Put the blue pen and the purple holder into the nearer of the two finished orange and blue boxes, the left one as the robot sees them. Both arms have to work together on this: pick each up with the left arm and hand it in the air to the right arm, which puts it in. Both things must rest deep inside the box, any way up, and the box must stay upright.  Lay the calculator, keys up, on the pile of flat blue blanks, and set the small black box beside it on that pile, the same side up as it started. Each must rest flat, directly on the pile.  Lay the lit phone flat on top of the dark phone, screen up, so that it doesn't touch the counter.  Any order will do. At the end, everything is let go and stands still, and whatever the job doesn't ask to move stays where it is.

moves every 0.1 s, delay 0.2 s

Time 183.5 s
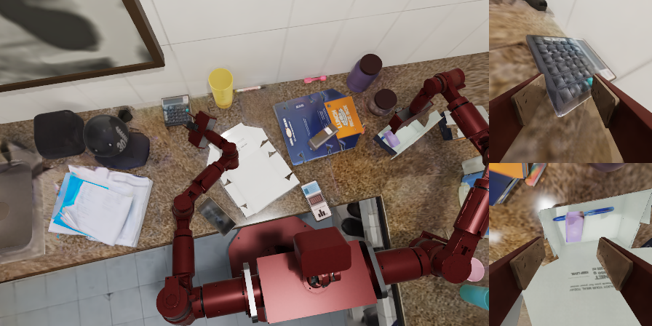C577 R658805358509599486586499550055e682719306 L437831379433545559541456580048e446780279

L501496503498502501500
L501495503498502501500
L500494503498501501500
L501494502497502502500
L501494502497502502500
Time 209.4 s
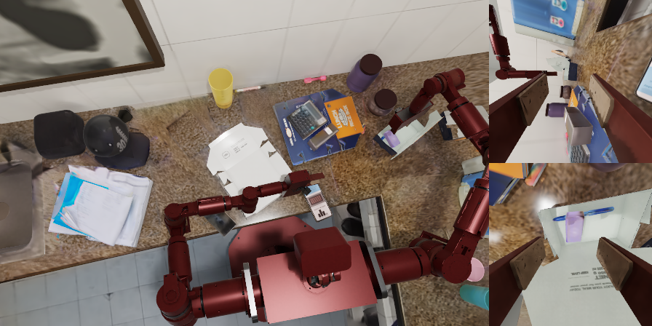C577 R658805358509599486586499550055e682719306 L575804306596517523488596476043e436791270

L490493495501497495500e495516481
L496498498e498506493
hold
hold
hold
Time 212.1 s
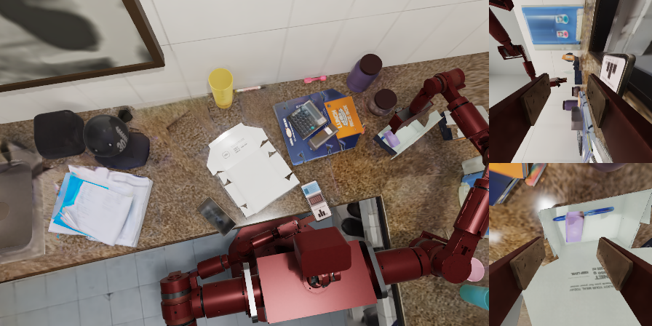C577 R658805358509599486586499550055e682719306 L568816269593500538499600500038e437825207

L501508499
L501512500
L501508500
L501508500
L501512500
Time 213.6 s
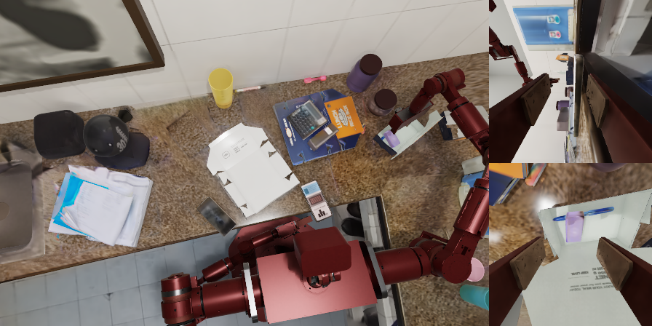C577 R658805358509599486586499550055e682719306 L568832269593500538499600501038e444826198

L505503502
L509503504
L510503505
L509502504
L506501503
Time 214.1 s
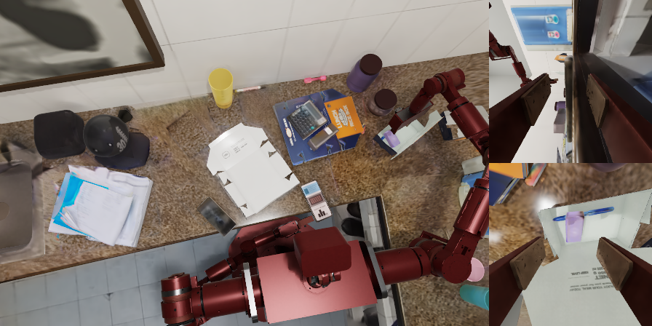C577 R658805358509599486586499550055e682719306 L571836269593501538499600500038e448827197

L505501502
L506500503
L507499503
L505499503
L505500503
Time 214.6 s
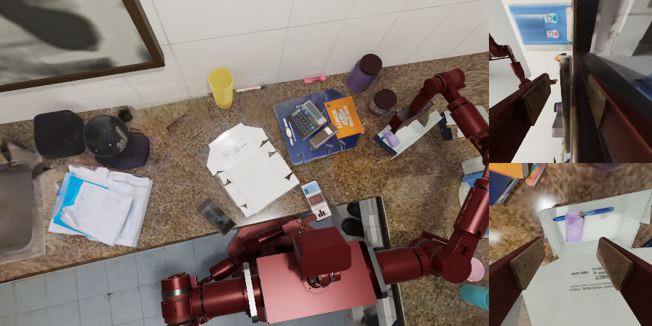C577 R658805358509599486586499550055e682719306 L575836271593500538499600500038e451827199

L505500503
L504500502
L504500502
L504500502
L503500502
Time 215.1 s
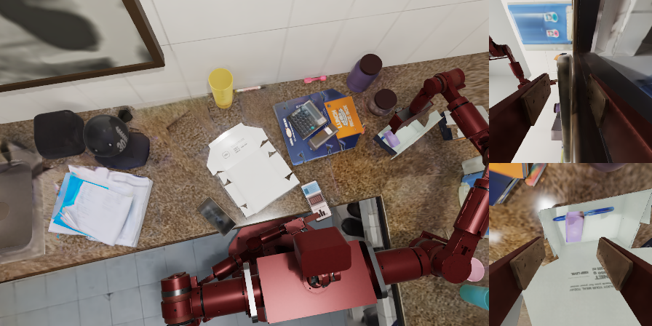C577 R658805358509599486586499550055e682719306 L577836273592500538500600500038e454827200

L502499501
L502499501
L502500501
L502500501
L502500501
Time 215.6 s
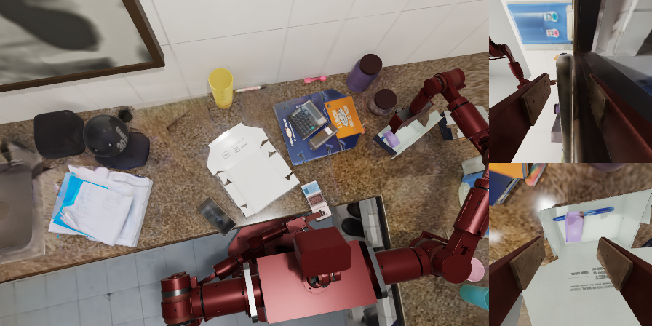C577 R658805358509599486586499550055e682719306 L578836273592500538500600501038e455827201

L502500501
L502500501
L502500501
L503500501
L503500501
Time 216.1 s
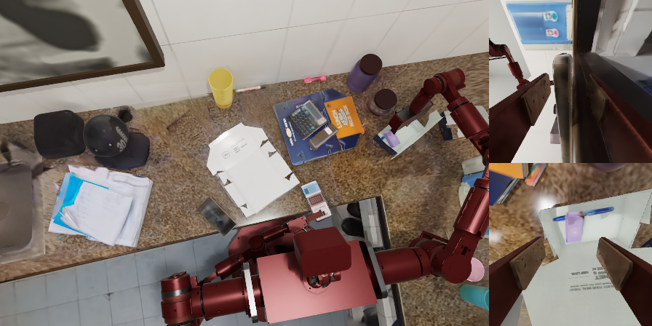C577 R658805358509599486586499550055e682719306 L579836274592500538500600500038e456827201

L502499502
L502499502
hold
L501500500500500500463
L500500500500500500463
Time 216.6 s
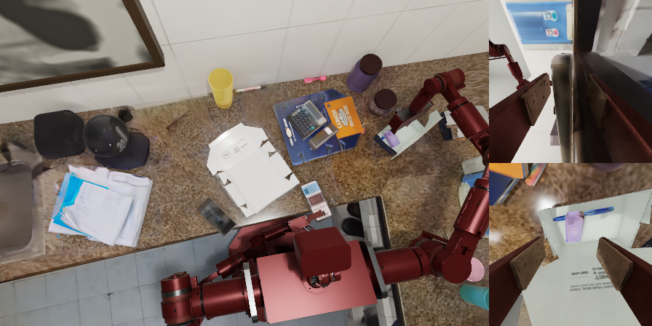C577 R658805358509599486586499550055e682719306 L581836275592500538500600501038e457827202

L500500500500500500489
L500501500500500500491
L500500500500500500491
L500500500500500500491
hold
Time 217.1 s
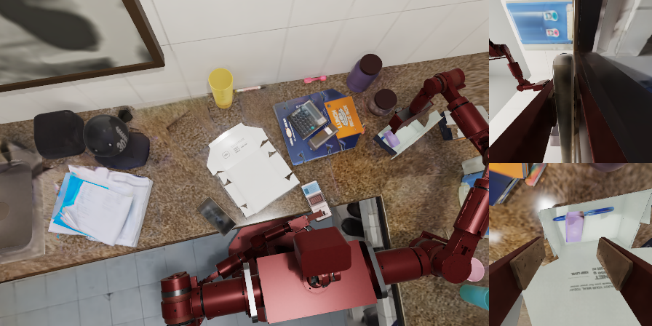C577 R658805358509599486586499550055e682719306 L581835275593500538500600501011e458827202

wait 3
L500498500
L500495500
L500490500
L500486500
L497478499
L494470499
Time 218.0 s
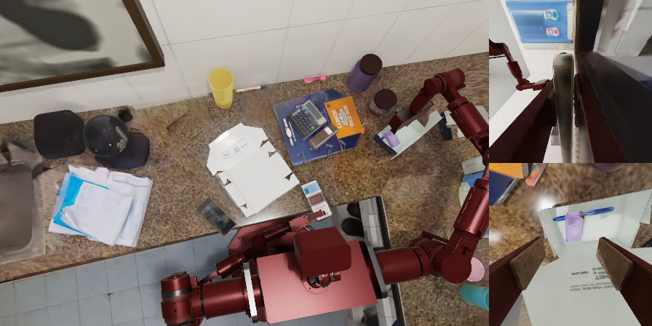C577 R658805358509599486586499550055e682719306 L581833275592501538499600499011e456827204

L491467499
L488465499
L486464498
L484465498
L491481500
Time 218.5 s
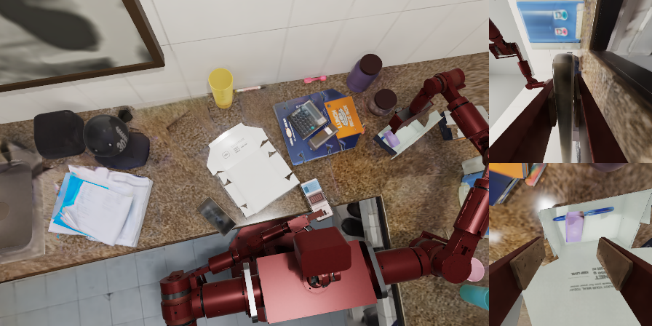C577 R658805358509599486586499550055e682719306 L577816274592500539500600500011e447826212

L498497501
hold
hold
hold
L496499502e496499500
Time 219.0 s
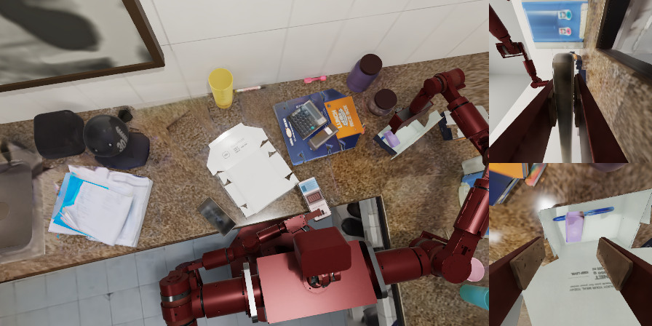C577 R658805358509599486586499550055e682719306 L573809274592501539499600500011e441825218

L483498508499498498491e489499493
L467497515498496495491e480499483
L451499519498494495491e472497475
L438500518498493496491e465494468
L428501515499493497491e460489462
L421503509499494499491e457484457
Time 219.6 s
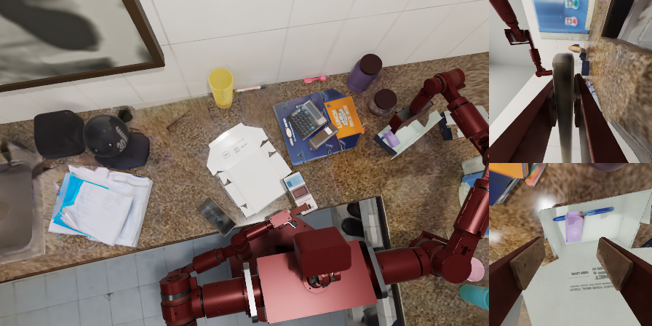C577 R658805358509599486586499550055e682719306 L557807280589495545506600498011e432823210

L420506498500497503491e456478454
L420509488500499508491e455471454
L426511479499502511491e455464456
L431514473498504515491e458459460
L438516468495506517491e462456465
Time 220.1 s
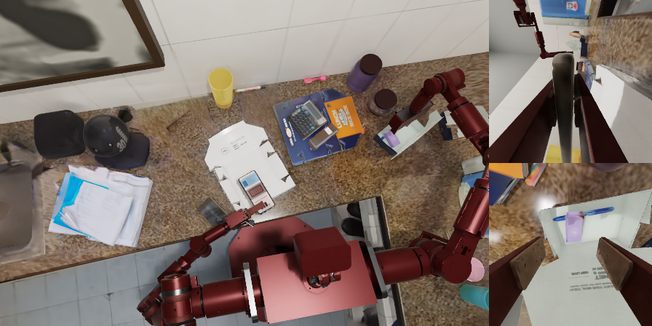C577 R658805358509599486586499550055e682719306 L519808282586497551505600496011e410814189

L443518466494506519491e467455470
L449517467493506519491e472456476
L456517470492506518491e477460483
L463514475493505516491e482467488
L472510481495504512491e488475492
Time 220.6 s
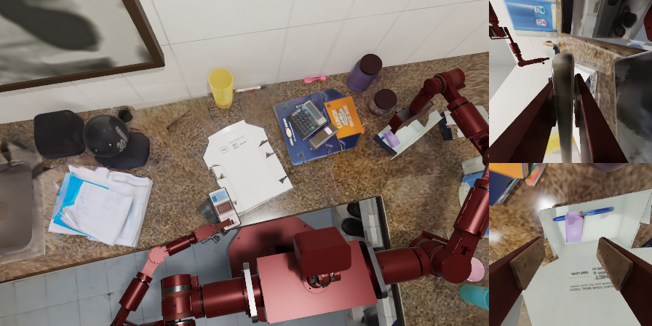C577 R658805358509599486586499550055e682719306 L483816264586532539471595488011e391790171

L484506489497502507491e493486496
L495502496e498495498
hold
hold
hold
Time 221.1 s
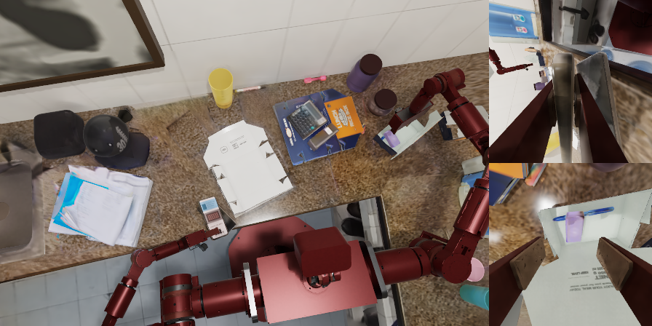C577 R658805358509599486586499550055e682719306 L473820257582547532456588483011e386781168

hold
L499503500
L499506500
L500508500
L500508501
L500508500
L500509500
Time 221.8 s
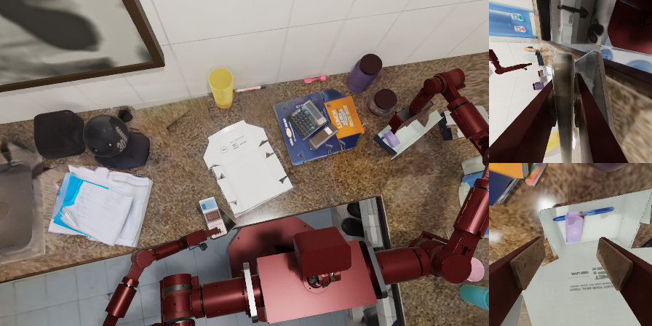C577 R658805358509599486586499550055e682719306 L473823258582548533455588483011e386782167

L500509500
L500509500
L500505500500500500514
L500501500500500500513
hold
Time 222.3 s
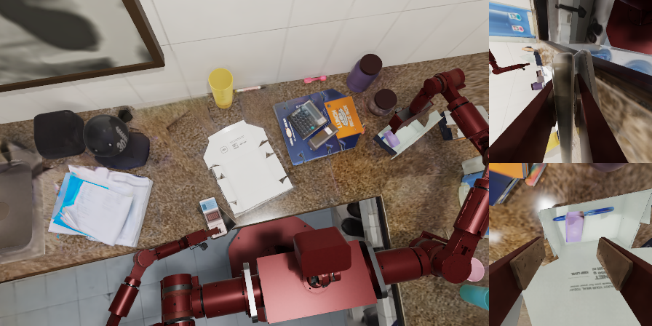C577 R658805358509599486586499550055e682719306 L473827258582547533455588484015e388784167

hold
hold
hold
L498504499498500504508
L496508499497500507508
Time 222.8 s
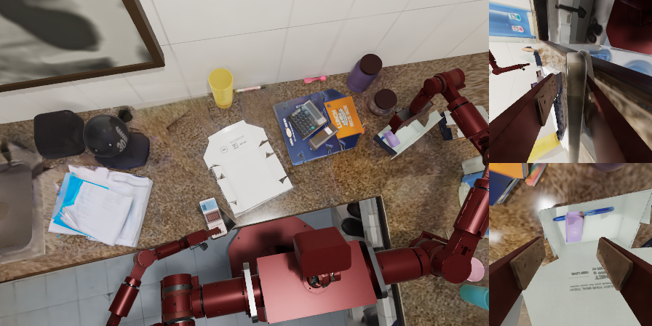C577 R658805358509599486586499550055e682719306 L473827258582547533455588484024e388784167

L492506497499500505500
L489501496
L488500495
L488501495
L488500495
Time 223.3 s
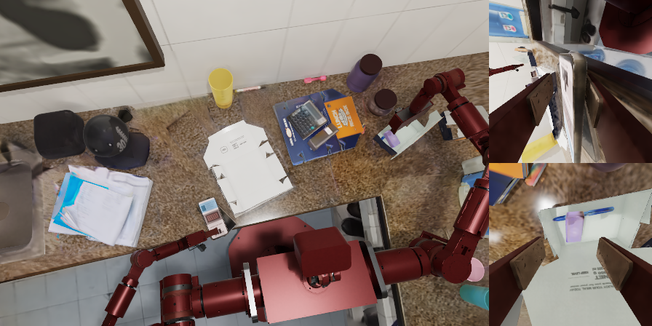C577 R658805358509599486586499550055e682719306 L470829256579553532450585482032e386780167

L488500495
L488501495e504498492
L488501495e504498492
L494490497
L499480499
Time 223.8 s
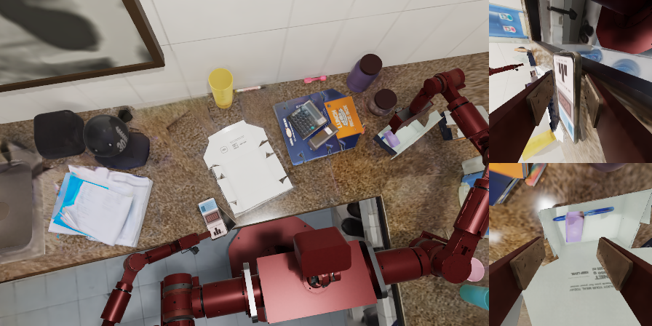C577 R658805358509599486586499550055e682719306 L463829253578553532450585482032e386776163

L500465500500500500530
L499453500500500500530
L500472499500501500506
L500495499
hold
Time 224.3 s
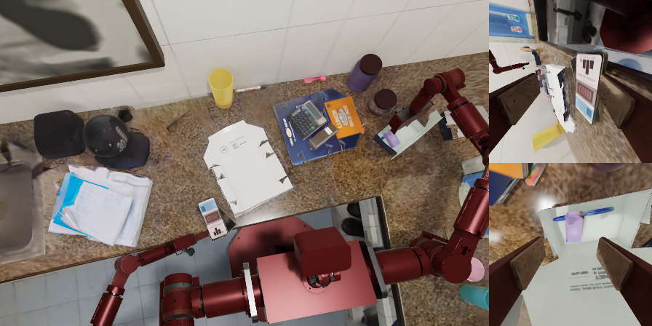C577 R658805358509599486586499550055e682719306 L462813253579553532450585482062e382768162

hold
hold
L501501506499500503460
L502502512498499505460
L501502514498499506463
L501502514498500507474
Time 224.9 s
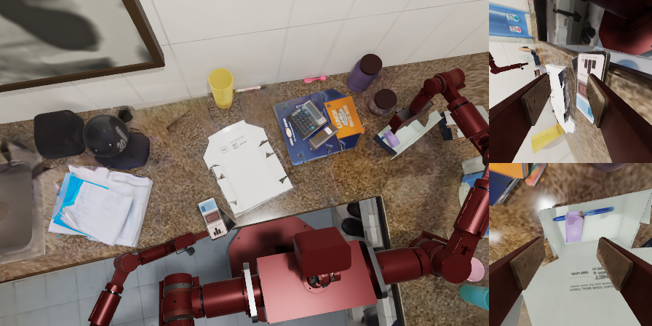C577 R658805358509599486586499550055e682719306 L462813254577555531449583480032e380766165

L500501509499500505500
L501501509499500504500
L501502513498500505500
L501501516499500506500
L501500516499499507500
